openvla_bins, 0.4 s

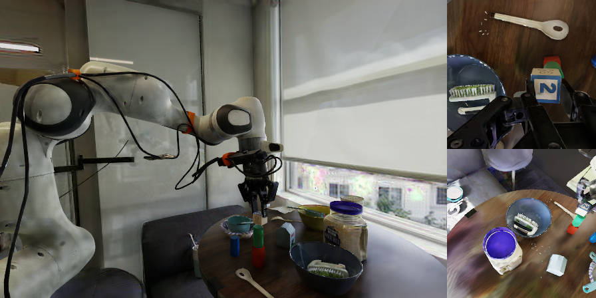R 107 188 641, 8 99 -13, -68 15 71, 31. Camera 397, -2 -100 -6

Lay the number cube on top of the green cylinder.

128 131 129 128 127 128 0
